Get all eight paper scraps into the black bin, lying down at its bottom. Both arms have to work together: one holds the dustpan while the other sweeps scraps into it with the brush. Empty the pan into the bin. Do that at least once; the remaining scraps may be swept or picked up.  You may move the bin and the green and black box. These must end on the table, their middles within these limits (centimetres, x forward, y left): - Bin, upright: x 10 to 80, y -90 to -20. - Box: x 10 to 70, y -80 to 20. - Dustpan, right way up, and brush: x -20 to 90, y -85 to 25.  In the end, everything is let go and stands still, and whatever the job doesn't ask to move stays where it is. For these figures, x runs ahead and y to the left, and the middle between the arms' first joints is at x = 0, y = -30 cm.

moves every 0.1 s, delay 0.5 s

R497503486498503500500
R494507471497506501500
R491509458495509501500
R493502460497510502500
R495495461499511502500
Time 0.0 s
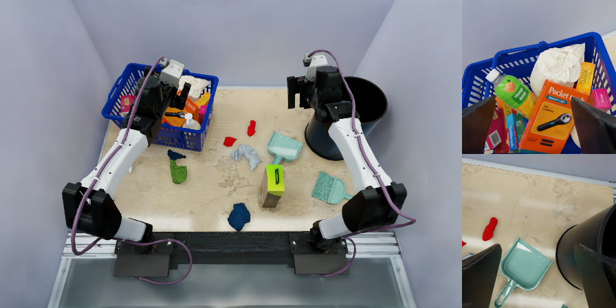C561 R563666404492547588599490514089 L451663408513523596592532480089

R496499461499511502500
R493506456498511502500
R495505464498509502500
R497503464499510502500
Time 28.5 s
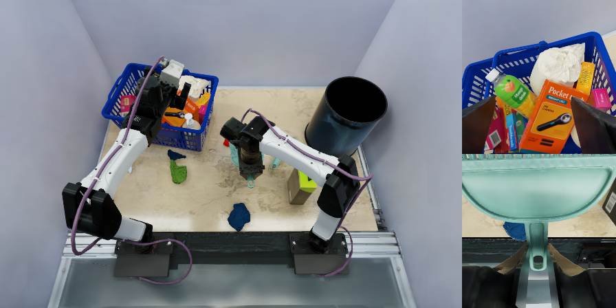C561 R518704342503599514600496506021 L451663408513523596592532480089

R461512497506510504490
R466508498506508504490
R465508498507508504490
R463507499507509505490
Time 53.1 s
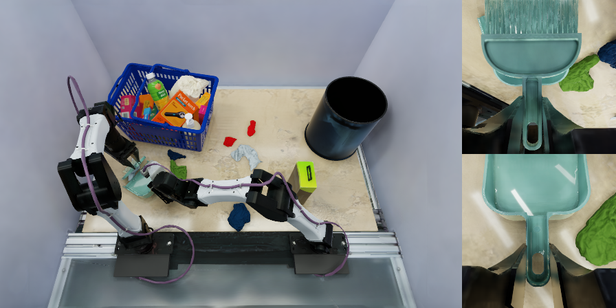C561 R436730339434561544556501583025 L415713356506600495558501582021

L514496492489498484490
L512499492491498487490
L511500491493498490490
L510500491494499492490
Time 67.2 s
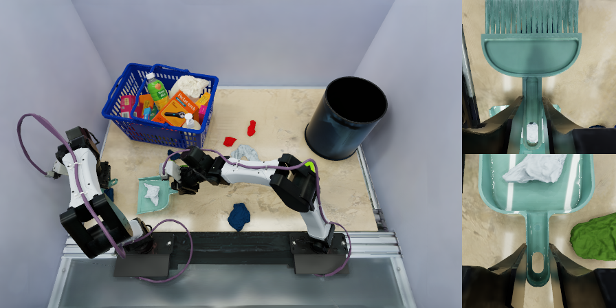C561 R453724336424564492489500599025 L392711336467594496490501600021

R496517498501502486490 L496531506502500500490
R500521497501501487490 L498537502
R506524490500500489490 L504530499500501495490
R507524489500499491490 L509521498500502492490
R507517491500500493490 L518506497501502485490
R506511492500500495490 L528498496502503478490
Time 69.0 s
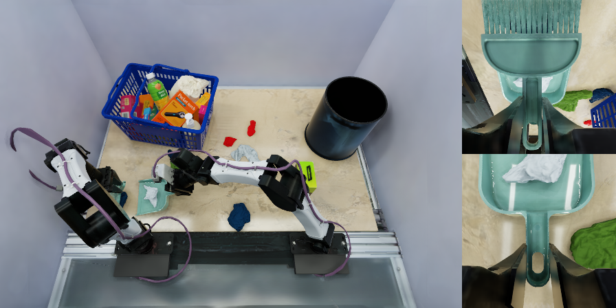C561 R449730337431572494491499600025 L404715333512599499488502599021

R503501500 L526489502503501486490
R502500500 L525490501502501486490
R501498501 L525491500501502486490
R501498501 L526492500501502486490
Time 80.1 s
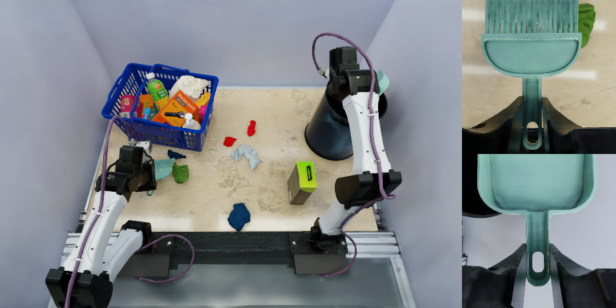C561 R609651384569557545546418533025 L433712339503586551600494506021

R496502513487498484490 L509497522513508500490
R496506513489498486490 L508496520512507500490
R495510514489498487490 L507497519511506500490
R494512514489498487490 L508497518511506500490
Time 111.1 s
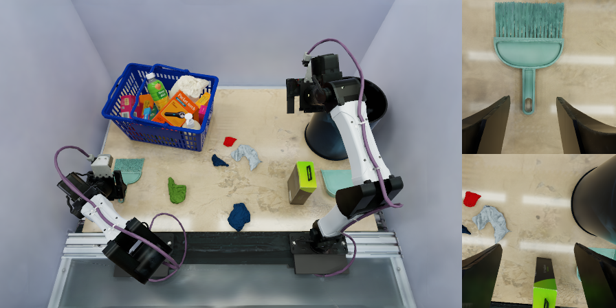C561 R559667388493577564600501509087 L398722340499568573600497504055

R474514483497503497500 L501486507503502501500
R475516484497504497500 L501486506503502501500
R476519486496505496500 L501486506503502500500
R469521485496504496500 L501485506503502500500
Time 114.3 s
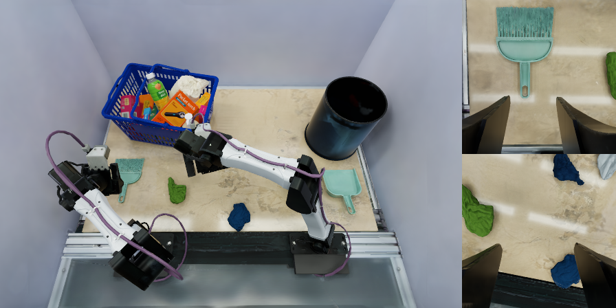C561 R480705351487588547596500526087 L401708338499573568600498503055

R473518489504501498500 L502487506503502500500
R473521489504501498500 L502488505503502500500
R474522490504501499500 L502487506503502500500
R472522491505501500500 L502486506503502501500
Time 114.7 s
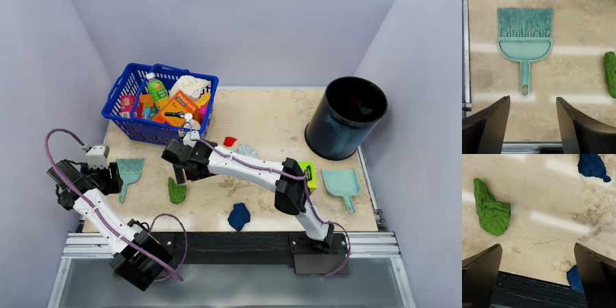C561 R471710346485588546596501528087 L401706338499573568600498503055

R477521491505501499500 L501486506503502501500
R483522494504501499500 L501487506503502501500
R490521499504502498500 L501488506503501500500
R494520502504503498500 L501488507504501501500
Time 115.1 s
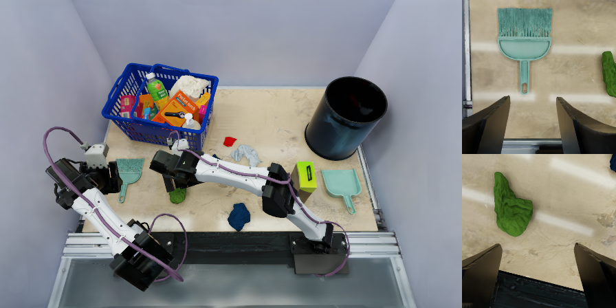C561 R461715342483588545595503531087 L402704338499574567600498504055

R495521502504503497500 L500489507504502501500
R497521502504503497500 L500489507504502501500
R498519501504502497500 L500489507504502501500
R498517501504502497500 L500488508504502501500
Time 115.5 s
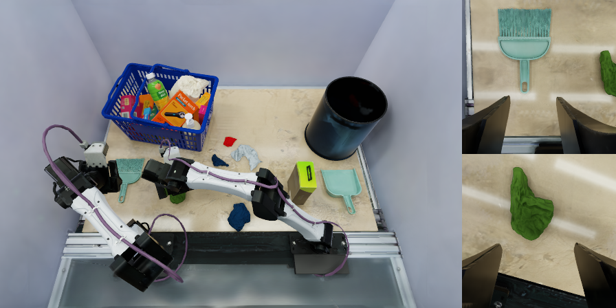C561 R454721338481587545594504533087 L402702337499574567600499503055

R499518500504502496500 L500489508504502501500
R501521499504502495500 L500489508504502501500
R502521499503502495500 L500490507504502501500
R503516499504502495500 L500491507504501501500
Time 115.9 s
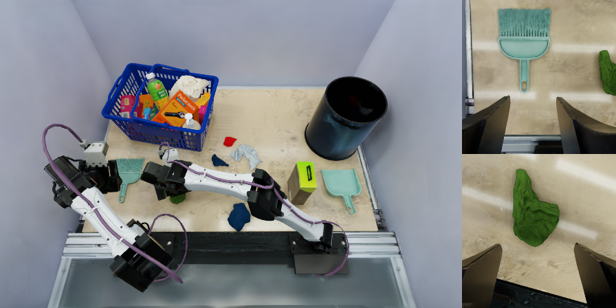C561 R452725339480587545594504533087 L402701337499574567600499503055

R504512499504502495500 L500491507504501501500
R504512499504502495500 L499491508504502501500
R505512498504502495500 L499492507504501500500
R505512498504502495500 L499494506504501500500
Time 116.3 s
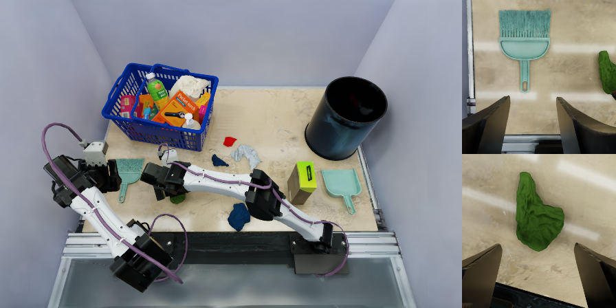C561 R451727339479587545594505533087 L402700337498574567600499503055

R504511498503502496500 L500496505503501500500
R504508499502502497500 L501497505503501500500
R504504501 L501498504
R504500502 L501498503
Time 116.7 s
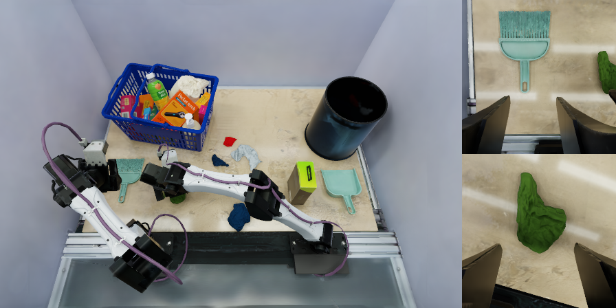C561 R450728339479587545594505533087 L402699338498574567600500503055

R504500501
R504500500
R503500500
R503499500
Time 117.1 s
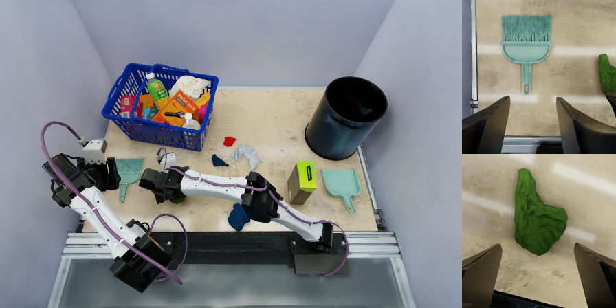C561 R451731338482586548595502532087 L402698339498573569600500503055

R502498500
R501498501
R500498501
hold
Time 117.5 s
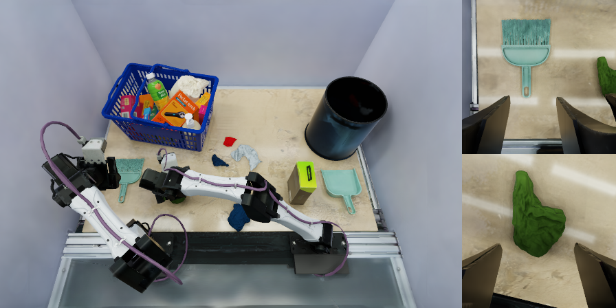C561 R451731339483586549595501531087 L402698339498571570600500502055

R499498500
R499498500
R499498499
R494510503500499501495
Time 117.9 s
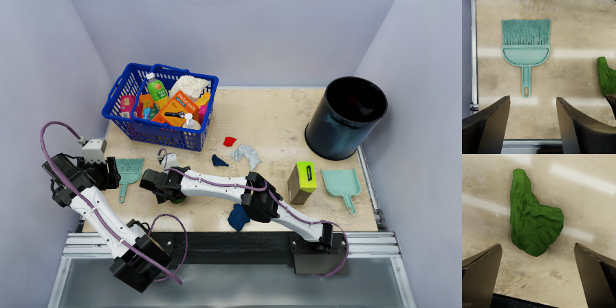C561 R452731338484586549595500531087 L402698339498571570600500502055

R490523506500499502495
R491528507500499502494
R493533506499499501494
R497528505499499500495
R496520505499499500494
R495512504500499501494
R495509504500499501494
R495508503500499501494
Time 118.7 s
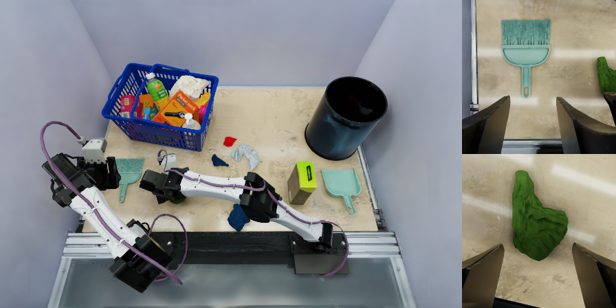C561 R451734339483586549595501531081 L402698339498571570600500502055

R495508503500499501494
R495508503500499501494
R496508503500499501494
R496507503499499501494
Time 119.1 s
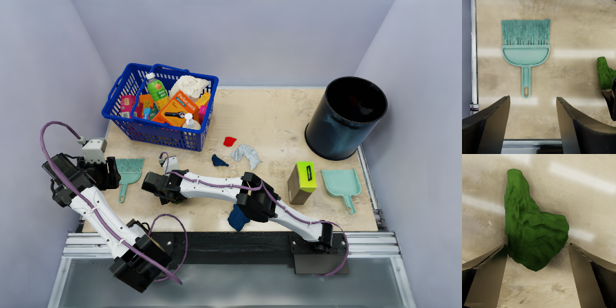C561 R451738339485586548595500531073 L402698339498571570600500502055

R497504502499499501494
R500502501499499500494
R502500500499500499494
R505492496499500498494
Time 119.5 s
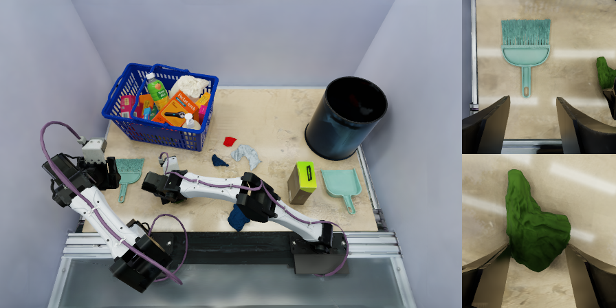C561 R451739339484586549595500531065 L402698339498571570600500502055

R507483493499500497494
R513467492500500497507
R518452491
R532441496501500497500
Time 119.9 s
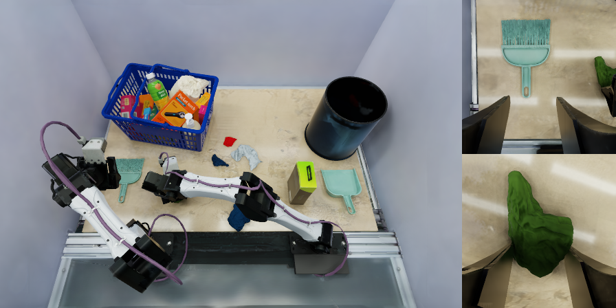C561 R450740340483586548595501532060 L402698339498571570600500502055

R544428502
R538437503
R545441508502501499500
R551450511501501497500
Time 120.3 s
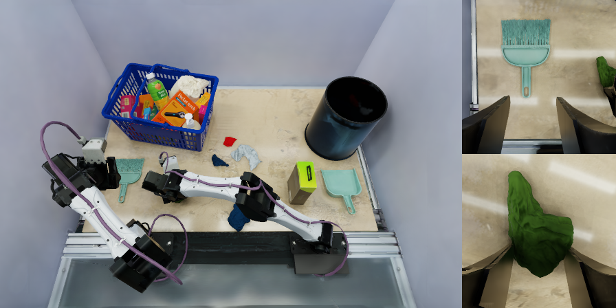C561 R452740340486587547595498532058 L402698339498571570600500502055

R559462509500500494500
R559460508500500494500
R551457508
R535465503
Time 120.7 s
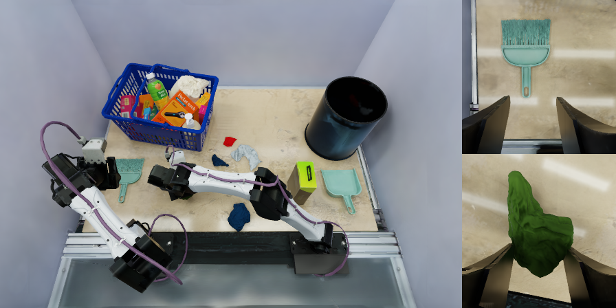C561 R461726340486587548595497532058 L402698339498571570600500502055

R536469502
R538471503499499497500
R546469505499499497500
R538470504
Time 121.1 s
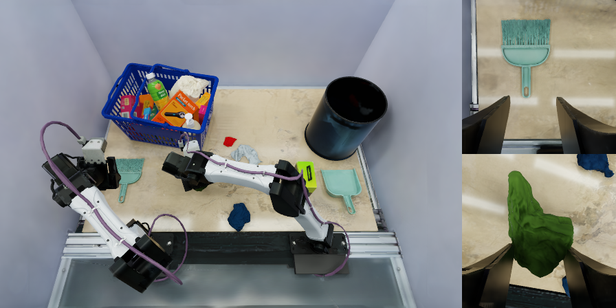C561 R475717345491587548595493530058 L402698339498571570600500502055

R539469504
R539469504
R544471505499498498500
R538475504
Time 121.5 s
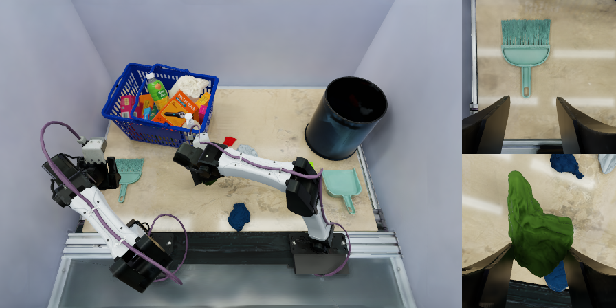C561 R484711348492587548595492531058 L402698339498571570600500502055

R537473504
R538474503
R544473505499498498500
R538477503
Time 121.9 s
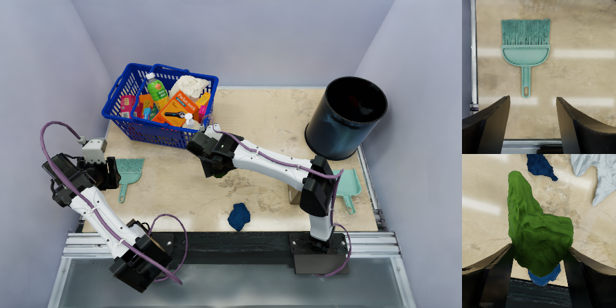C561 R494704352492587548595491530058 L402698339499571570600500502055

R538475503
R537476502
R542475505
R536479502
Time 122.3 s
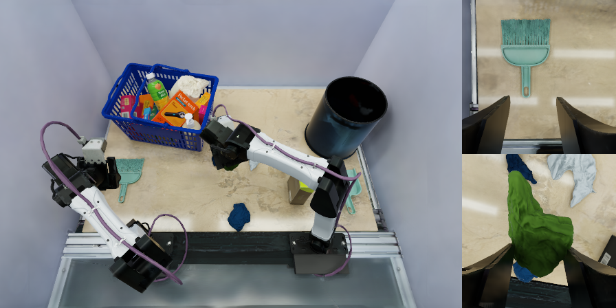C561 R503698356493587549595491530058 L402698339499572570600500502055

R535477502500499499500
R534475502
R538472506501498501500
R532474504
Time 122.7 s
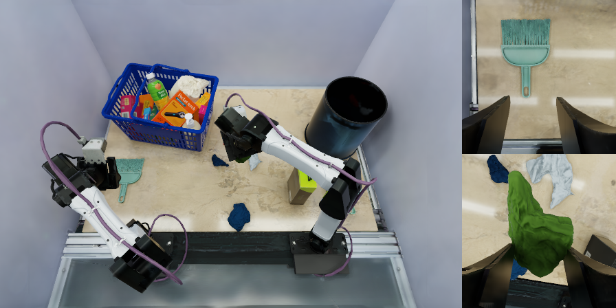C561 R513692361493587549595491529058 L402698339499572570600500502055

R531470505502498502500
R529468505503497503500
R534466509503497503500
R530471506503498503500
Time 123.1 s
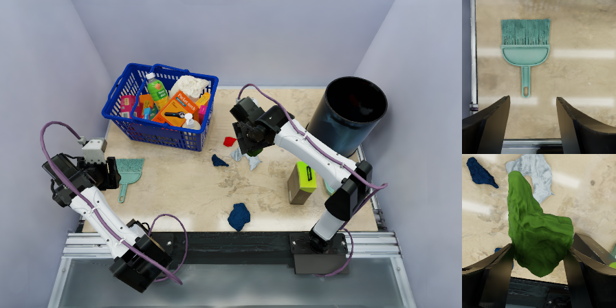C561 R523689365496587548595489529058 L402698339499572570600500502055

R529470505503497503500
R528470504503496503500
R533468507504496503500
R528472504504497503500
